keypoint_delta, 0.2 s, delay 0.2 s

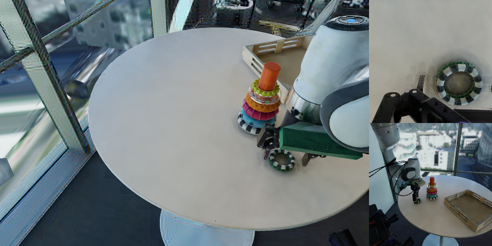R 247 508 364, -1 100 -2, -98 0 20, 88. Camera 524, 0 72 70, 100 0 0

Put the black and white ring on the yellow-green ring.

R498500504498499505506500503
